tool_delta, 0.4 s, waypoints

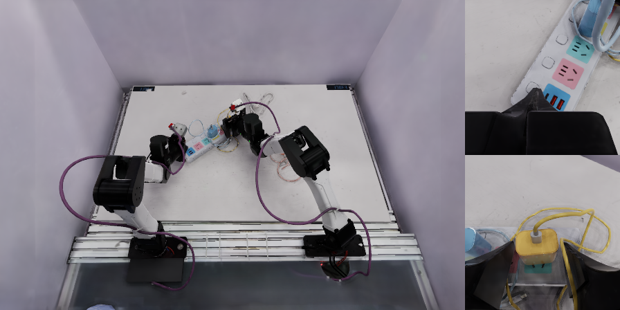R -39 894 703, -62 20 76, 78 1 63, 61. L -217 897 578, 33 43 84, 93 0 -37, 0. Camera 946, -2 86 51, 100 2 0

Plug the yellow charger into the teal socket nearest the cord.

R504500489500502499501 L471506495499488497500
